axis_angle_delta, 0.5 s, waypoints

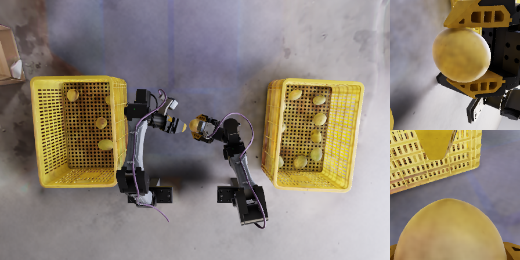R 335 -6 272, 26 88 -41, 95 -31 -7, 55. L 348 68 322, -23 -79 -56, -13 -55 83, 81. Camera 489 -1 1500, -14 0 -99, 0 -100 0

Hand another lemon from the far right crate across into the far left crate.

right position: 0.0 0.9 1.6; rotation: 0.39 -0.78 0.49 4.6; gripper: 4.9
left position: 0.2 -0.7 0.4; rotation: -0.99 -0.14 0.10 2.7; gripper: 8.1
